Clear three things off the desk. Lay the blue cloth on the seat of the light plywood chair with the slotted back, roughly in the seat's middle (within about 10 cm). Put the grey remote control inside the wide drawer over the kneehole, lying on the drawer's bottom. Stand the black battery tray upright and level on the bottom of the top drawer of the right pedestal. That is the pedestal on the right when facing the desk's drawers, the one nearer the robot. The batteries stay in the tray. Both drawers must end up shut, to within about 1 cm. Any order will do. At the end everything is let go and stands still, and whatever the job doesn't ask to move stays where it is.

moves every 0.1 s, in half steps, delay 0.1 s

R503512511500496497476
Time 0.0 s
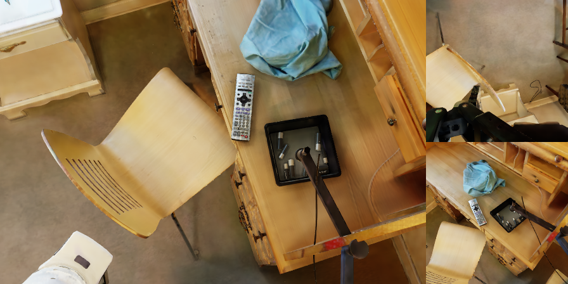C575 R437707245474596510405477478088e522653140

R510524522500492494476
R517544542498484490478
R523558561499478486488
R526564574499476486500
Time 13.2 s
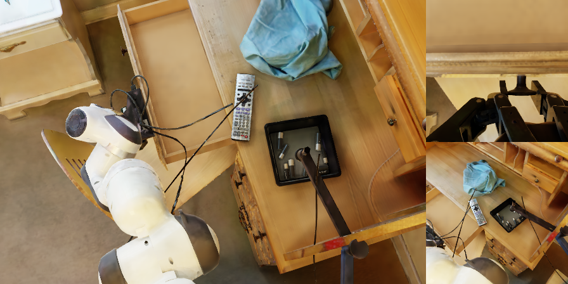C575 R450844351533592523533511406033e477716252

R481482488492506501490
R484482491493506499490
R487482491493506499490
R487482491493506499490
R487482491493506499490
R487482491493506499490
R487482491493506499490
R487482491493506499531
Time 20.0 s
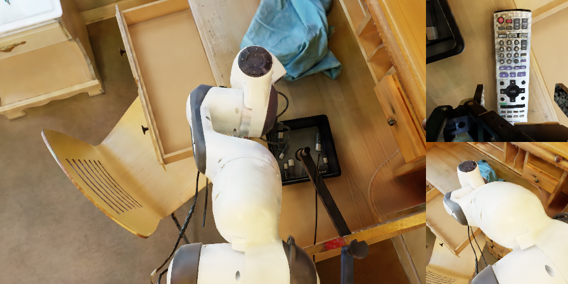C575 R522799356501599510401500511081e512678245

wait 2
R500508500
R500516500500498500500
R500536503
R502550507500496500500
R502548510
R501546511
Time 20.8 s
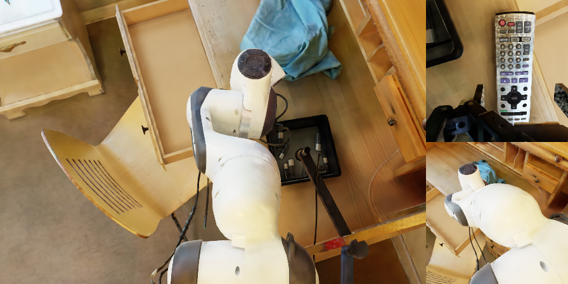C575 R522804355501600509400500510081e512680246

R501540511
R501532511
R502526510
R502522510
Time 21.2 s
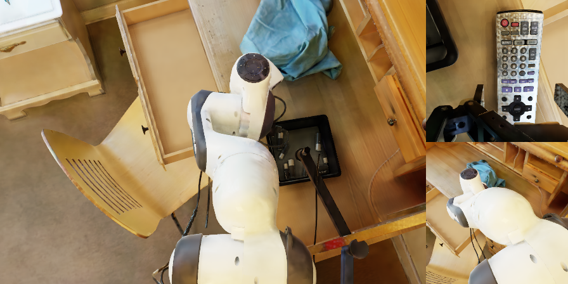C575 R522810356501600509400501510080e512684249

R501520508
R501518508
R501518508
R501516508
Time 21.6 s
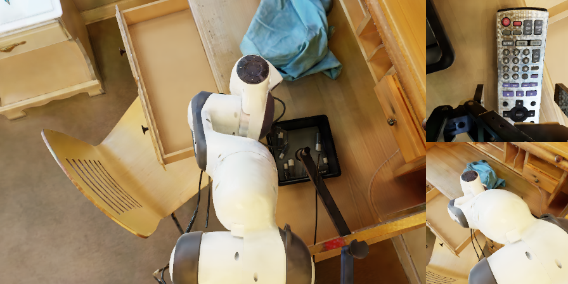C575 R522813356501600509400501509080e512686250

R500512506
R500506506
R500502506
R500500506
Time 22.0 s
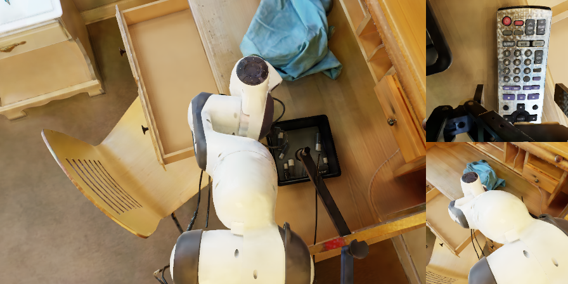C575 R523814357502600509400501509080e512687250

R499498504
hold
hold
hold
hold
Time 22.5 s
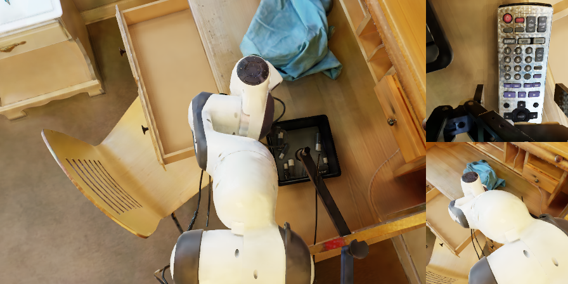C575 R523814357501600510400500509080e512687250

hold
hold
hold
hold
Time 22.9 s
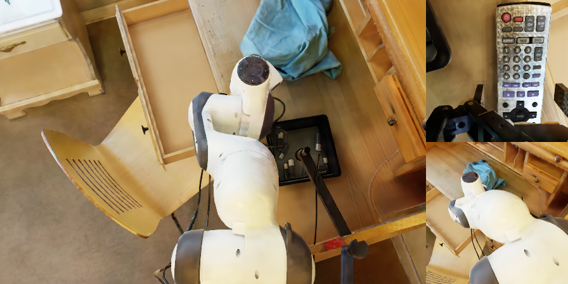C575 R522814357501600510400500509080e513687250

R501500499500498500460
R501500499500498500460
R501500499500500500460
R501500499500500500460
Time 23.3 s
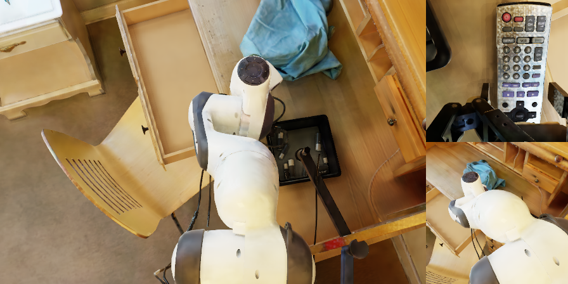C575 R523814357501599510400500509060e513687250

R501500499500500500460
R500500497500500500460
R500500497500500500460
R500500497500500500460
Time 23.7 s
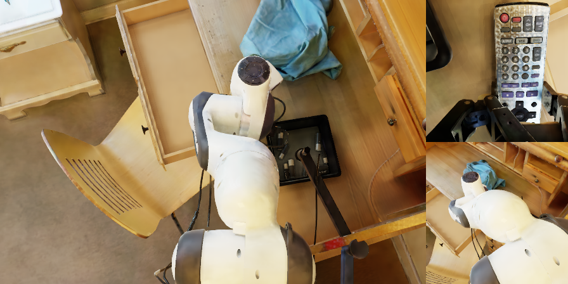C575 R523814357501599510400500509050e513687250

R500500497
R500500497
R500500497
R500500497
R500492494
R498484490
R479468484500496500490
R459452480500490500490
R434442481500484500490
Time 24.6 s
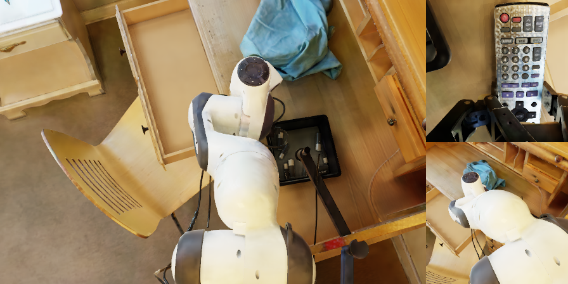C575 R521814357500599510400499507050e512686250

R418436484500480497490
R424442486500482497490
R423458496498478496490
R427472504497474495490
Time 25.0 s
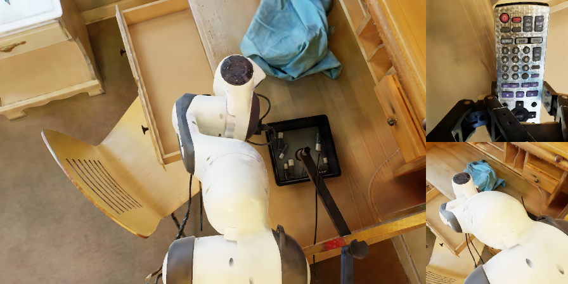C575 R508808357497599512400497498050e509683248

R435480510497476495490
R433486521497474495490
R438490531495474493490
R443496535495476493490
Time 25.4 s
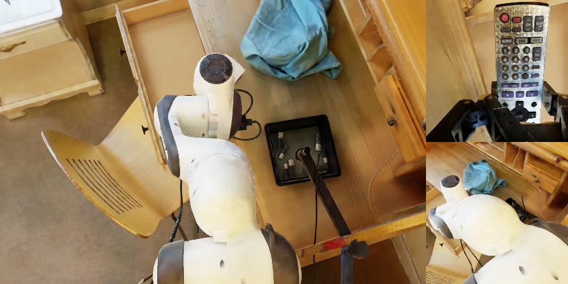C575 R496807358495599512401497486050e506683248

R455500535495480493490
R465502533497484492490
R473502530497486492490
R479498527497488492490
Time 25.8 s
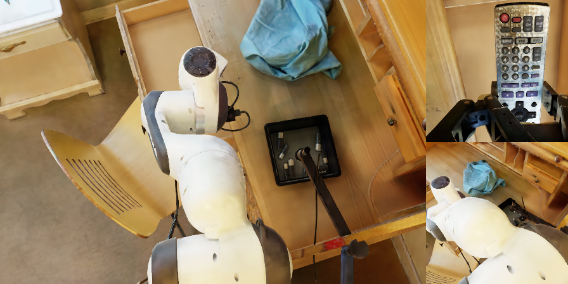C575 R488808361495599512403498477050e504686250

R482496524495488493490
R484494521495490493490
R487494521495490493490
R488494519497492492490
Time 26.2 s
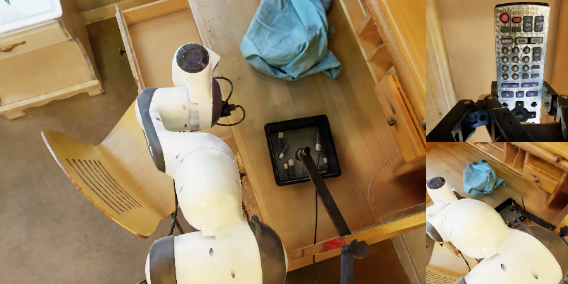C575 R485808363494599511404497473050e503689251

R488494516497492492490
R490494515497494492490
R495494512495494493490
R499492510497496495490
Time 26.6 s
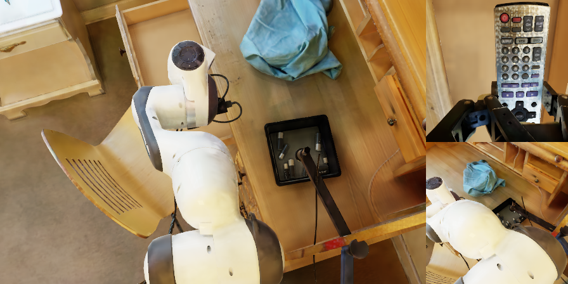C575 R482808365494599511405498470050e502690252

R503492508497498495490
R505492507497498495490
R505492507497498495490
R505492507497498495490
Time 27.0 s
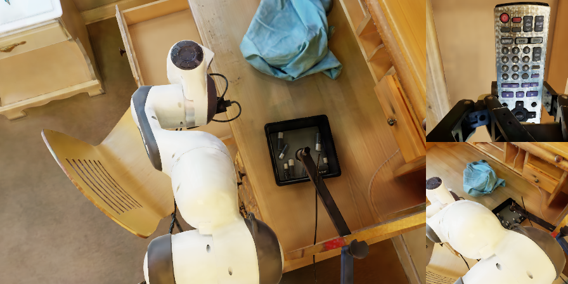C575 R482808365494599511405498470050e502691252

R505492507497498495490
R503494505
hold
hold
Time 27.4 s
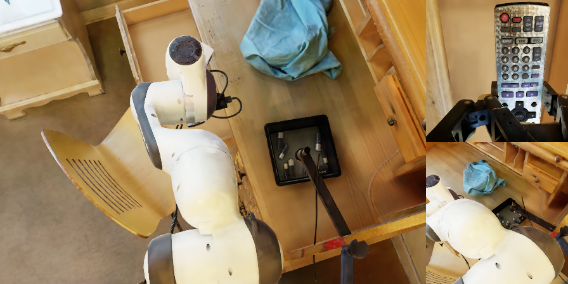C575 R483807366496599510405499468050e502692252

hold
hold
hold
hold
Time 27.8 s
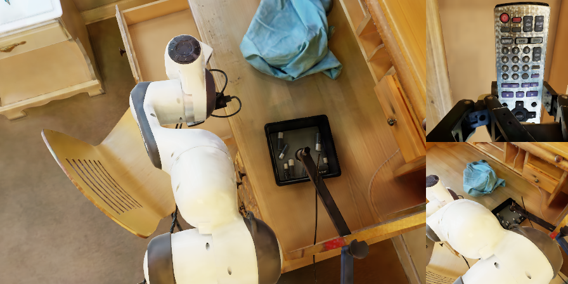C575 R483808366496599510405499468050e501692252

hold
hold
hold
R501512499
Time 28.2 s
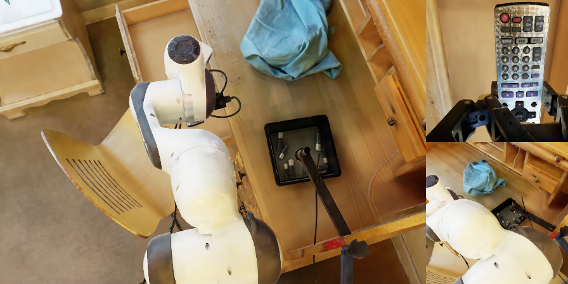C575 R483808366496599510405499469050e501693253

R500526500
R499556501
R499582504
R499580510
R498588517
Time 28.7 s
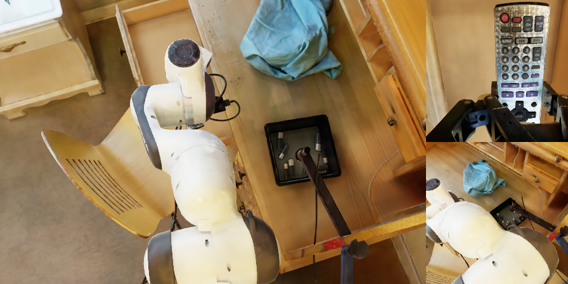C575 R482816364496600507405499469050e501697254

R498590520506500500490
R500584521508500499490
R500588521508500499490
R500584521508500499490
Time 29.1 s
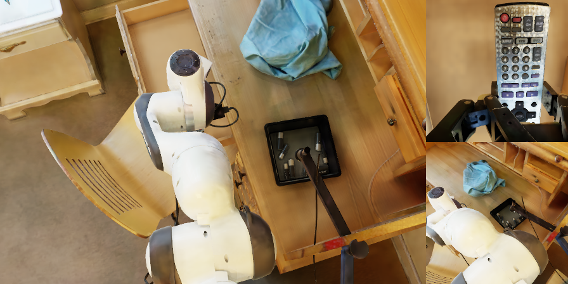C575 R482829364497600507405499469050e501705257

R498576520507500501490
R500556521507500501490
R500546521507500501490
R500538521508500499490
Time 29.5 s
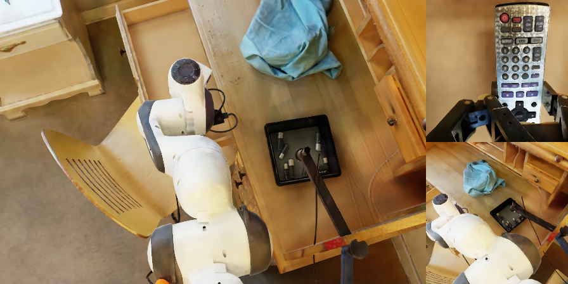C575 R482838364497600506405499469050e500713258

R500536521508500499490
R500534518508500499490
R501530517506500500490
R501522517506500500490
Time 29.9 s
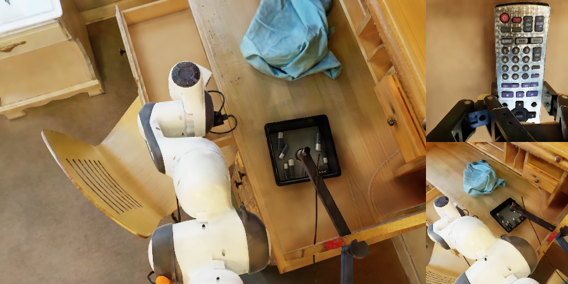C575 R482843364497600507405499469050e500717258

R502520515506500500490
R501520514506500500490
R501522511
R501520511
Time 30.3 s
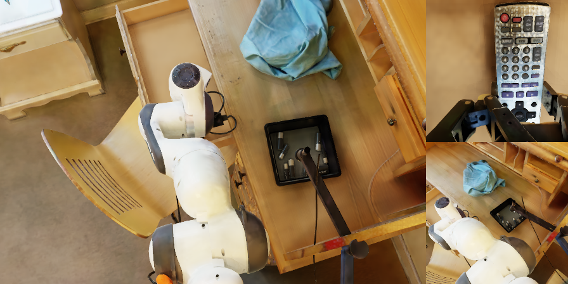C575 R482845365497600507405499469050e500720259

R503516511
R503512511
R503508511
R502504513
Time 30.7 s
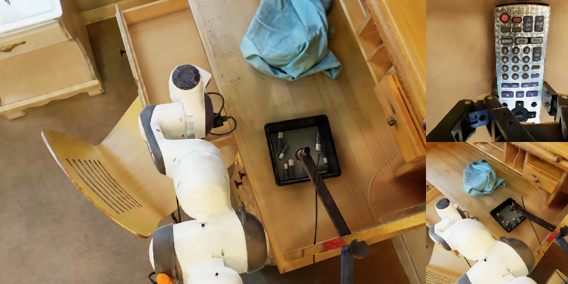C575 R482847365497600507405499469050e500722259

R501504511
R502504510
R500504506
R500504503
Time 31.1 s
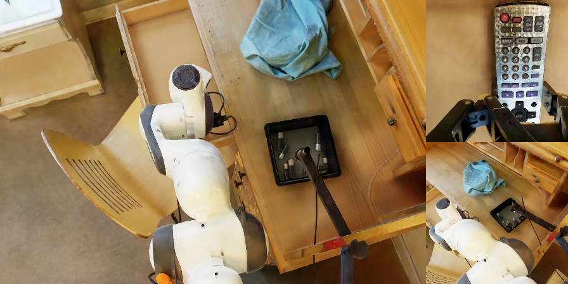C575 R482847366497600509405500469050e500722259

hold
hold
hold
hold
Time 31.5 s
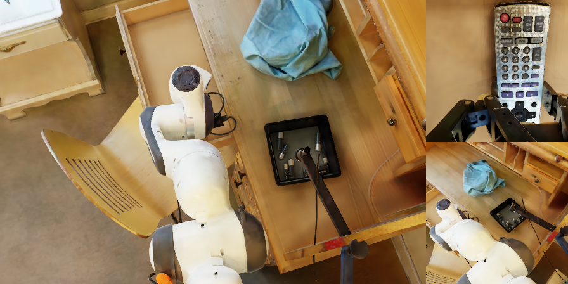C575 R482847366497599510405500469050e499723259

R500498500500500500520
R500498500500500500520
R500496500500500500520
R500496497500500500514
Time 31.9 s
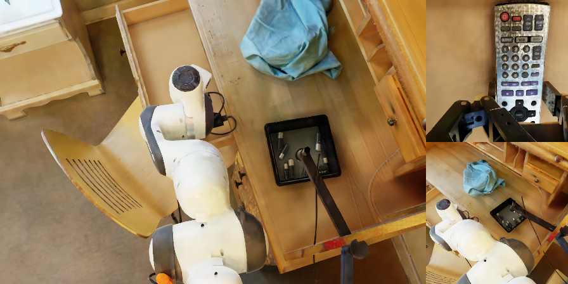C575 R482847367497599510405500469065e499723259

R500488494499500501505
R502480491
R501452487499498499500
R500426484497496497500
